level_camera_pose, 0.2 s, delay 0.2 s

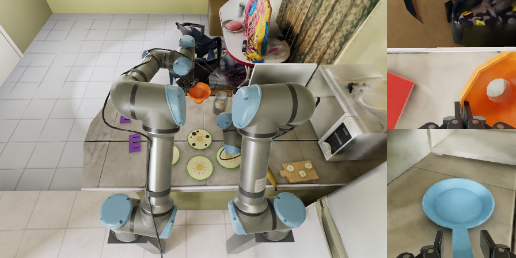R 380 925 686, 77 53 35, 42 -1 -91, 46. L -24 877 881, 0 100 -1, 100 0 1, 4. Camera 997, 1 82 57, 100 -1 0
R595731422577553535542499409046 L494719470500600499600500501004

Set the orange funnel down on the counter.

L493724470501600499600499501000
